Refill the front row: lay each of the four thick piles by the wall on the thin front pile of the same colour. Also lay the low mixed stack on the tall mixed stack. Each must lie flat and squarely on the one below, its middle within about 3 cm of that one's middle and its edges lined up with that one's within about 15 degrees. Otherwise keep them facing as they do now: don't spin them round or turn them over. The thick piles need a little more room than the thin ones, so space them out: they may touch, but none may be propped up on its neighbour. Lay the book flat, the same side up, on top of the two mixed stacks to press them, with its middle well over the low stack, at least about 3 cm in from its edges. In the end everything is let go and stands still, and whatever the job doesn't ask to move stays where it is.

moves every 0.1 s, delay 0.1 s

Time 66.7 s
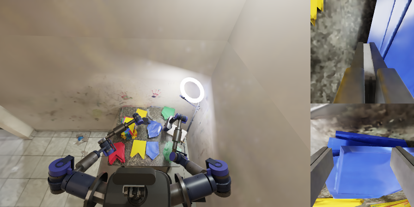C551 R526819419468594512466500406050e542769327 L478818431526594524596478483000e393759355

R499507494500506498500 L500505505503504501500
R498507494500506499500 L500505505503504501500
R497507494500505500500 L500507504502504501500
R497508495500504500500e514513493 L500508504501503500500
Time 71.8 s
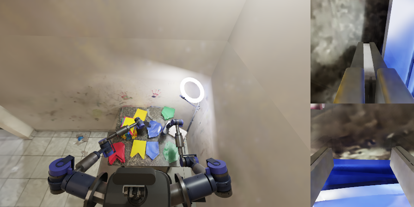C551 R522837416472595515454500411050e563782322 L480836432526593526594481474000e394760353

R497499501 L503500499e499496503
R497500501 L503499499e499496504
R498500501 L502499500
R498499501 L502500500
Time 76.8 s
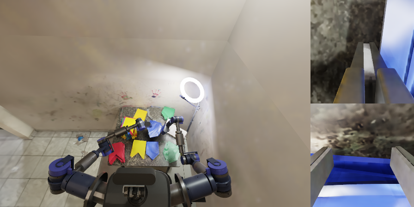C551 R522825412473596512463501407050e565781325 L481823424520593530597484483000e391760355

R497498494 L503499490
R497499494500499501500 L503499490499499499500
R497498491 L503498487500497499500
R497498494 L503499491
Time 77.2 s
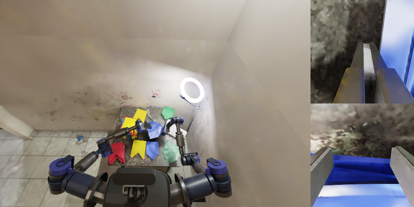C551 R522824410473596511465501406050e565782324 L480822420520593530598484485000e390761353

R497499494499499501500 L503500490
R497499491499498501500 L503499487499498499500
R497499494 L503499491
R497499494500499501500 L503499491500499499500
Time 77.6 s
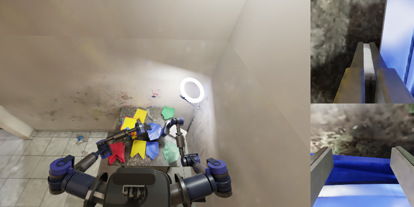C551 R521824406472596510467500405050e566783322 L480822416519593531598484488000e389764352

R497499490 L503499487500498499500
R497499493 L503500490
R497499493500499501500 L503500490500498499500
R497499491500498501500 L503500487
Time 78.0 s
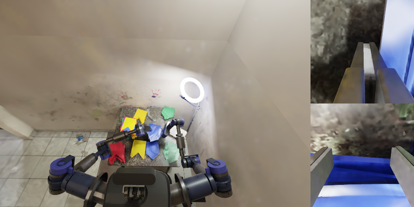C551 R521824403472596509469500405050e566785320 L480822412518593531598484491000e388766350

R497500494 L503500491
R497500493500499501500 L503500490500498499500
R497499490 L503500487
R497499494 L503500491
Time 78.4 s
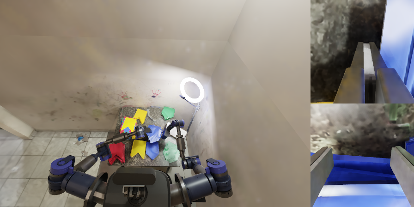C551 R521825400472596509472500404050e567786318 L480823408518593532598484492000e388767348

R496500493500499501500 L503499490500498499500
R496500490500498501500 L503499486500497499500
R497500493 L503500491
R497499493 L503500491
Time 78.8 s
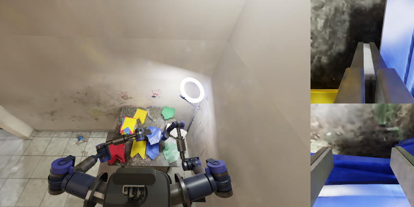C551 R521825397472595508474501404050e567787315 L479823403517593532599484495000e387769346

R497499490500498501500 L503499487499498499500
R497499493 L503499491
R497499493 L503499491
R497499490500498500500 L503499487500498498500
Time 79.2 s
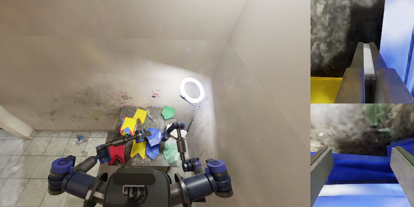C551 R521825393471595508475501403050e568788313 L479824398516593532599484497000e387771344

R497500493 L503499491
R497499493 L502499491
R497499490500498501500 L502499488501498499500
R497499492 L503500491
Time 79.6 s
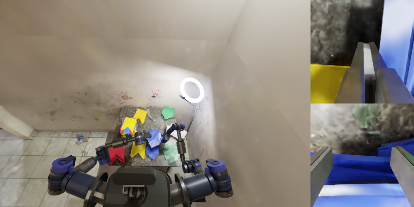C551 R521825390471596507477500403050e568789311 L479824394516593533599483499000e387773342

R497499492 L503499491
R497499490500498501500 L503498487500498499500
R497499493e505502498 L503499491
R497499493 L503499491
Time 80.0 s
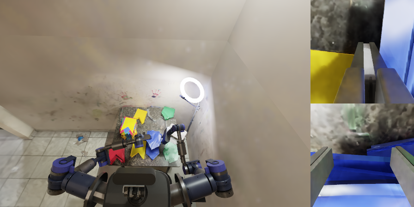C551 R521825386471596506479500402050e569790309 L478824390515593533599484501000e387775340

R497499490500498500500 L503498487500498499500
R497499492 L503499491
R497499492 L503499491
R497498489500499501500 L503498488500499499500
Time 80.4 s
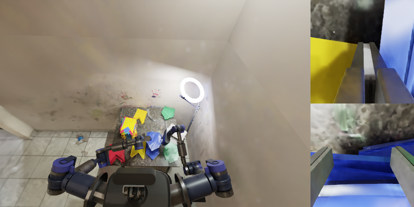C551 R520825384472596506481500402050e570790307 L478824386514593533599484503000e387776338

R497499493 L503499491
R497499493500498501500 L503499491499499499500
R497498489 L503498487499498499500
R497498492 L503498491
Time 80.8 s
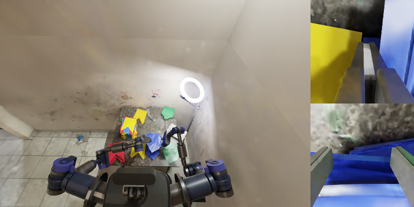C551 R520824380471596506483500402050e570791305 L478823382514593533599484504000e387777336

R497499492500499501500 L503499491500499499500
R497499490500498501500 L503498488501498499500
R497499493 L503498491
R497498492 L503499491e498500500
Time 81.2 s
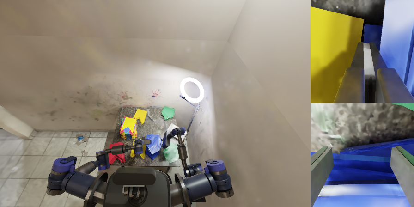C551 R520824377471596505485501401050e571792302 L478823378513593534599484506000e388778334

R496498489500499501500 L502499488500498498500e498501499
R497499493 L502499492
R497500493500499500500 L503500492
R496500491500498500500 L503499490
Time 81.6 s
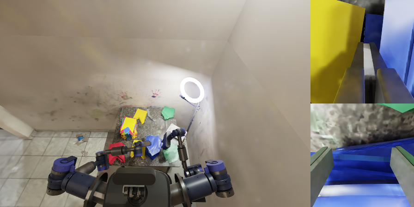C551 R520824373471596505486501401050e571793300 L478823374513593534598484508000e387779333

R497500492 L503500490499499499500
R497501493 L503501492
R497503493500499501500 L503502493500499499500
R497503494e506502497 L503503493
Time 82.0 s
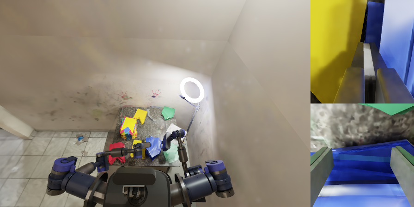C551 R520825370471596504488501401050e572793298 L478824370512593533598484509000e387780332

R497502495e506501499 L503502494
R497503498 L503503498
R497504499 L503504500
R498504499 L504504500
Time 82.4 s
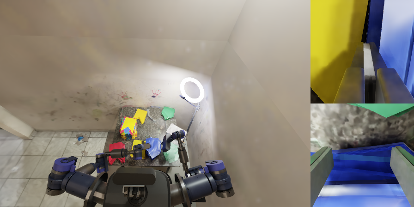C551 R520826369471596504488501401050e574794297 L477825368512593534598484509000e387781330

R498504500 L504503499
R497503500 L503503499
R497502499 L503503500e498498504
R497502499 L503502500e499497505
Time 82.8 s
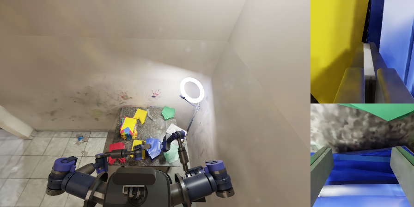C551 R520828369471596504488501401050e574794296 L478828368512593534598484509000e386781330

R497502500 L503501501
R497502500 L504501500
R497501499 L504501500
R498501499 L503501500
